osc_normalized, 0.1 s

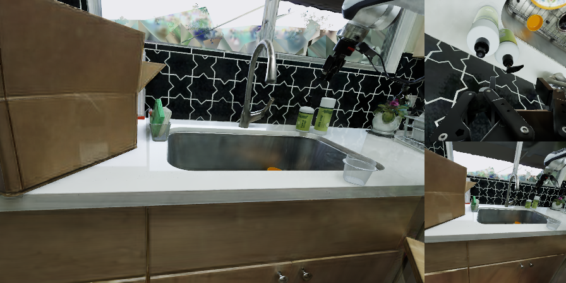R 579 525 508, 10 32 -94, -96 28 0, 62. Camera -517 424 489, 81 49 -32, 54 -83 10

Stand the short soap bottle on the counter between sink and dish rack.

[0.000, 0.000, 0.000, 0.000, 0.000, 0.000, -0.40]
